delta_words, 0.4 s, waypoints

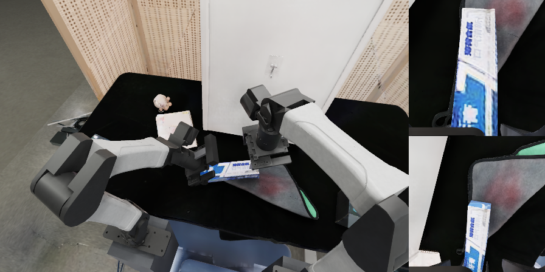R 124 543 358, 14 96 26, 15 24 -96, 73. L -10 695 379, 66 75 11, 8 8 -99, 67. Camera 725, -1 78 62, 100 1 0

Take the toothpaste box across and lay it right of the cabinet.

R right 0 tipnear 1 open 1 L left 1 near 1 tipaway 0 open 1
